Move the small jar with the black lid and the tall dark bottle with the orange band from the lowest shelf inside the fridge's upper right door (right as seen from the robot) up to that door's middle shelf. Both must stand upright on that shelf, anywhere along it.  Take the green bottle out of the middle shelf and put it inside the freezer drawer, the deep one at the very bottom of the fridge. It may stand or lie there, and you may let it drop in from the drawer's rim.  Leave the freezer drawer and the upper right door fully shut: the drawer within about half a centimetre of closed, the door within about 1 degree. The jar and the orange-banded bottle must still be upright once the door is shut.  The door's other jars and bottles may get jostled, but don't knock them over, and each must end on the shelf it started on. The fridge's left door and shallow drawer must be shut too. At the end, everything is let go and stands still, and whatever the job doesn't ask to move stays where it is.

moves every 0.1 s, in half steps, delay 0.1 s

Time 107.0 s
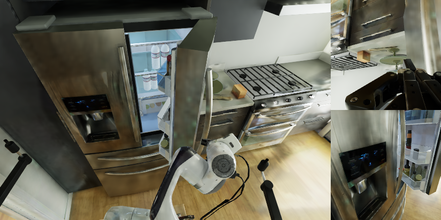C542 R560671381520563575404498528000e471657245

R465512521504498496500
R465510516
R465510513506500497500
R459510510507500499500
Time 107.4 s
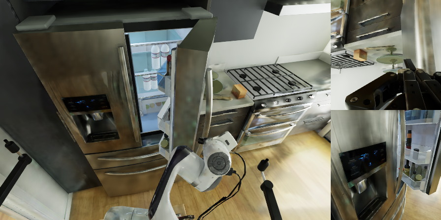C542 R557671383520563575403500525000e471657245

R452510509506502500500
R429512512506498500500e473524476
R404512517506496500500
R410512520506494503500
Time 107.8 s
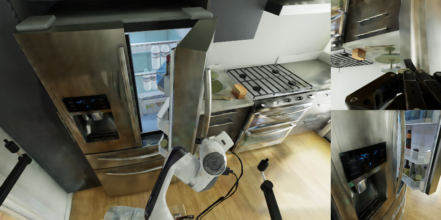C542 R552671383520563575403502525000e468659244

R395512526507492504500
R388512530506490506500
R377514533506488506500
R390514531507490507500
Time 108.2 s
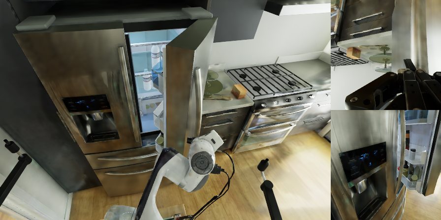C542 R541671384519563576402503521000e465661241

R387512537507488507500
R384514540507488507500
R381512540506488506500
R398512534504490507500
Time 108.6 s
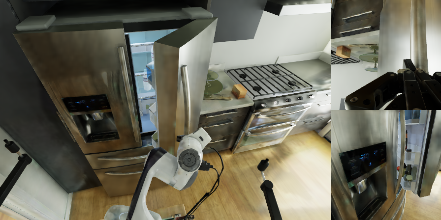C542 R529671388515562577401503517000e464664239

R397512538504488507500
R395512543506488508500
R390512546506488508500
R404512540507490507500
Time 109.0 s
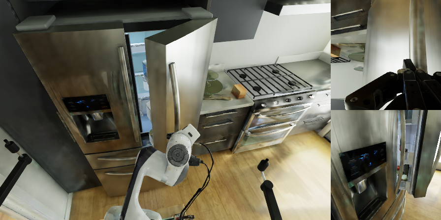C542 R517671393510563577401502511000e464664239

R403512544506490506500
R403510550506492506500
R398510554507492507500
R415510548507494507500
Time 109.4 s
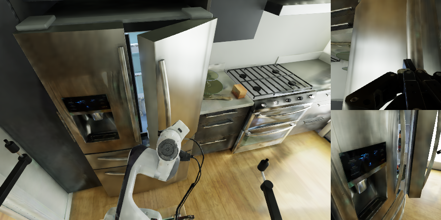C542 R505671398506563577400502506000e466663240

R415512557506494506500
R417512564506496506500
R413510571506496506500
R424510562506496506500
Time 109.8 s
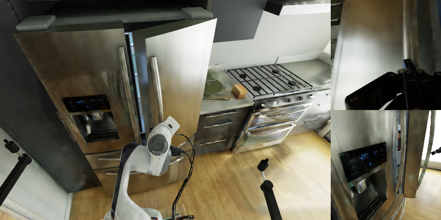C542 R494671404504562578400502503000e468661242

R424510568506496506500
R425510572503498506500
R422508578503498506500
R435506568503500506500
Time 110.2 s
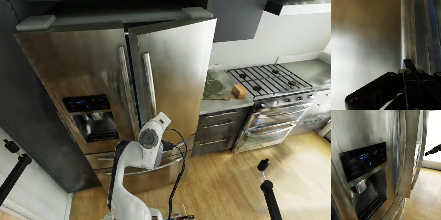C542 R485672412502562578400502501000e469655247

R434506575503498506500
R432504579503498506500
R441502574503500506500
R445500575504500504500
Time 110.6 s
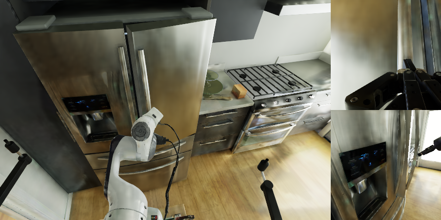C542 R476673420500563578400502499000e469650254

R452500571506500506500
R461500560506502506500
R468500552504502507500
R473500544503502506500
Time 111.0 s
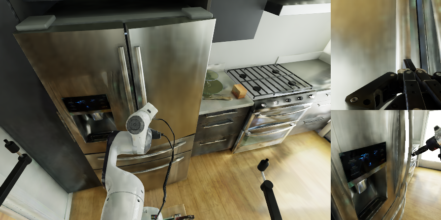C542 R470673427500563578400502498000e469645261

R479500535506502506500
R482498533506502506500
R483498531506502506500
R485498530506502506500
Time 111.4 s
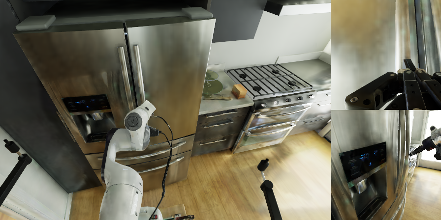C542 R468673430499563578400502498000e468643265

R485498530506502506500
R483498531506502506500
R482498533506502506500
R486498528506502506500
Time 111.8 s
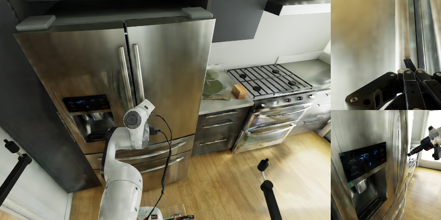C542 R467673432499563578400502497000e468642266

R487498524506502506500
R487498524506502506500
R487498524506502506500
R487498524506502506500
R487498524506502506500
R487498524506502506500
R487498524506502506500
R500484500504502504514
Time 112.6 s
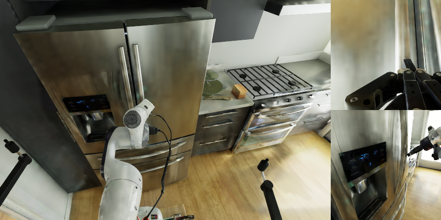C542 R467673432499563578400502497000e468642266

R510470476503502506505
R522458452
R521466450500502506494
R527450425499500504539
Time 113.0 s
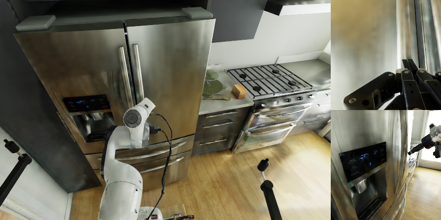C542 R469668430499562578400501498004e469644263

R529436405497500503539
R534418390499500501540
R538408380499500501540
R529436408500500500540
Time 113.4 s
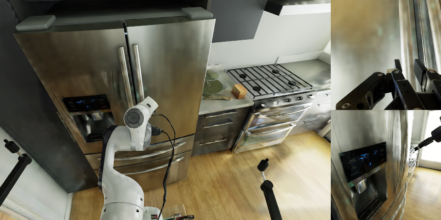C542 R473657417499564577400500499035e469649255

R520468443501500501540
R513498476500500500540
R510514496499500501534
R510516501497500500525
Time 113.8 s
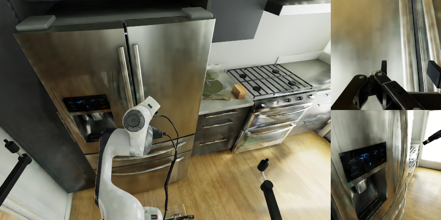C542 R474651409499563577400500498071e470654249

R510516501499500501515
R510514501500500500507
R506510500
R501504501
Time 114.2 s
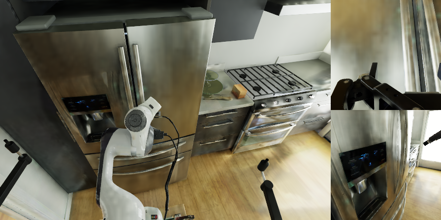C542 R475653410498564576400499498087e470654249

hold
R499496501
R500496500
R500496500
hold
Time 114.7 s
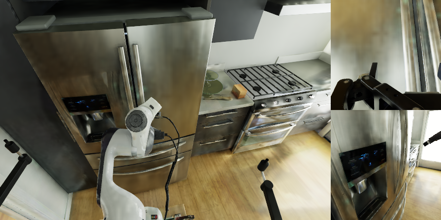C542 R475653410498564577400499498087e470654249

hold
hold
hold
hold
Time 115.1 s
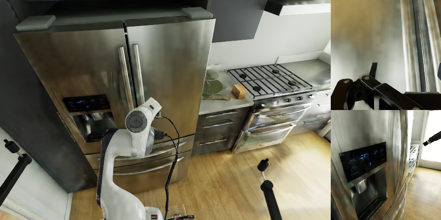C542 R475653410498563577400499498087e470654249

hold
hold
hold
hold
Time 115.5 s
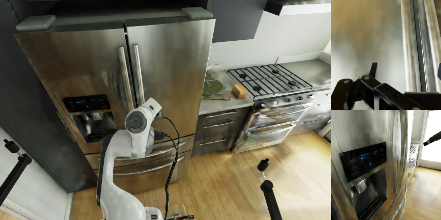C542 R475653409499563577400500498087e470654248

hold
hold
hold
hold
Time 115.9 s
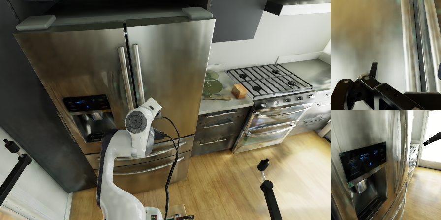C542 R475653409499563577400500498087e470654248

hold
hold
hold
hold
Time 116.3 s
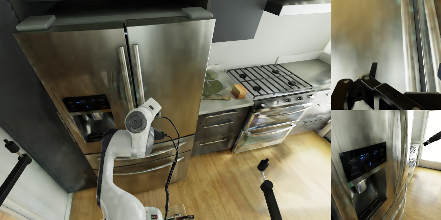C542 R475653409499563577400500498087e470654248

done
